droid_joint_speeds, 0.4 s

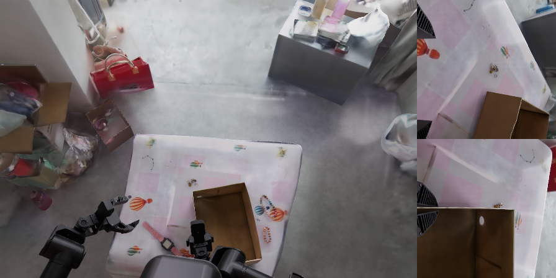R joints -16 -31 72 -108 -59 18 -58, 330 -1 109, 67 18 -72, 25 -97 0, 3. L joints 21 40 -1 -99 11 8 -43, 367 255 136, 49 -64 -59, -80 -60 0, 94. Camera 78 -49 1401, 45 2 -89, 8 -100 1

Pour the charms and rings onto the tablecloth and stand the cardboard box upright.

[0.01, 0.02, 0.01, 0.07, 0.03, -0.04, 0.05, 1.00, 0.00, 0.00, 0.00, 0.00, 0.00, 0.00, 0.00, 0.00]
